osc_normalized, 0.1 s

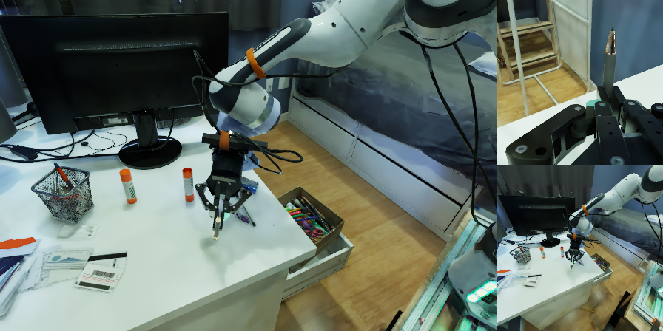R 448 353 103, -62 67 -42, 70 71 9, 9. Camera 111 608 579, 57 -56 -60, -67 -74 6

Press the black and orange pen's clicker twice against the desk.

[0.034, 0.016, -0.009, -0.033, -0.087, 0.056, 1.00]
